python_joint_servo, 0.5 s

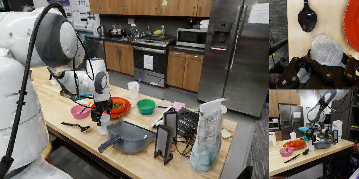R joints -2 2 22 -136 -1 139 114, 473 177 64, 0 1 -100, 100 -5 0, 79. Camera -122 -336 623, 79 43 -44, 46 -89 -3
arm.servo_j([-0.031, 0.032, 0.387, -2.366, -0.022, 2.421, 1.996])
arm.gripper.move(0.079)

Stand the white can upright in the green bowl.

arm.servo_j([-0.036, 0.058, 0.394, -2.346, -0.039, 2.422, 2.012])
arm.gripper.move(0.039)
